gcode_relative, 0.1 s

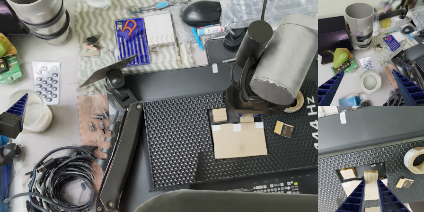R 337 -157 78, 0 1 -100, 1 -100 -1, 26. L 334 318 223, 76 -23 -61, -26 -96 3, 103. Camera 144 25 896, 24 1 -97, 3 -100 0

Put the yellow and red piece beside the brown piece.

T1 G91 G1 X0.7 Y-1.2 Z-0.4 A0.0 B-0.1 C0.7 S19.4
